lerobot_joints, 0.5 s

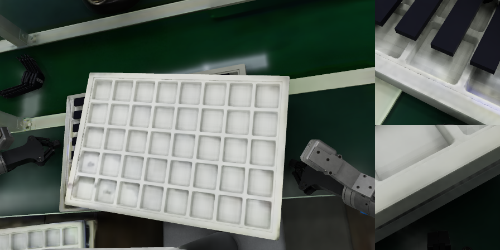R joints -8 89 -64 -107 42 -26 4, 221 -267 45, 47 63 -62, 80 -60 0, 0. L joints 19 64 11 -78 -33 -13 -53, 335 357 24, 40 -68 -62, -86 -51 0, 0. Camera 126 -213 755, 28 24 -93, -4 -96 -26
{"right_j1.pos": -7.7, "right_j2.pos": 89.4, "right_j3.pos": -64.1, "right_j4.pos": -106.7, "right_j5.pos": 42.2, "right_j6.pos": -26.3, "right_j7.pos": 4.1, "right_grip.pos": 0, "left_j1.pos": 18.6, "left_j2.pos": 64.2, "left_j3.pos": 10.8, "left_j4.pos": -77.6, "left_j5.pos": -33.0, "left_j6.pos": -12.9, "left_j7.pos": -52.5, "left_grip.pos": 0}

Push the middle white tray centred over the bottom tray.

{"right_j1.pos": -6.9, "right_j2.pos": 91.6, "right_j3.pos": -63.4, "right_j4.pos": -112.9, "right_j5.pos": 42.6, "right_j6.pos": -22.8, "right_j7.pos": 1.8, "right_grip.pos": 0, "left_j1.pos": 18.7, "left_j2.pos": 63.9, "left_j3.pos": 11.1, "left_j4.pos": -78.9, "left_j5.pos": -32.5, "left_j6.pos": -12.2, "left_j7.pos": -51.4, "left_grip.pos": 0}
